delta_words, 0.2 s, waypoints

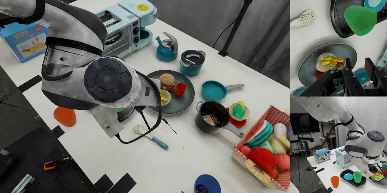R -48 494 368, 2 84 55, -63 -42 66, 30. Camera 688, 0 81 59, 100 0 0

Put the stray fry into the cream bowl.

R right 60 away 30 tipnear 15 cw 23 tipleft 14 open 1
